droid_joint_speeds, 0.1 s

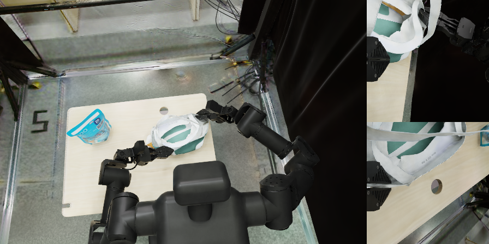R joints -31 -46 46 -104 -26 40 33, 498 -76 80, 30 62 -73, 93 -37 7, 6. L joints 18 25 3 -123 -2 19 -74, 306 88 129, 17 -87 -47, -98 -19 0, 0. Camera -19 38 1340, 36 -2 -93, -10 -99 -2

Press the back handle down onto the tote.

[0.00, 0.00, 0.00, 0.00, 0.00, 0.00, 0.00, 1.00, -0.14, 0.02, -0.01, 0.08, 0.02, 0.05, -0.03, 1.00]
